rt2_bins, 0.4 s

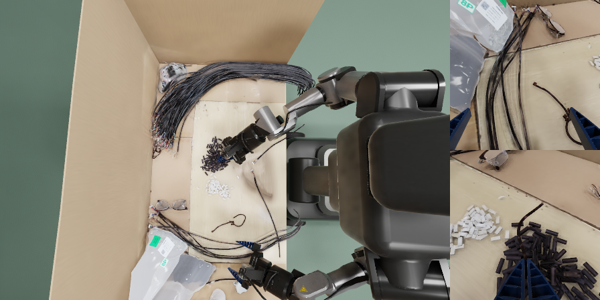R 412 -72 53, 64 46 -62, 59 -81 0, 2. L 347 304 130, 79 -24 -57, -28 -96 1, 101. Camera 405 -11 1096, -1 -10 -100, -100 -2 1

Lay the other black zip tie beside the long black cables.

0 118 173 128 128 128 154 255 128 128 128 128 128 128 0
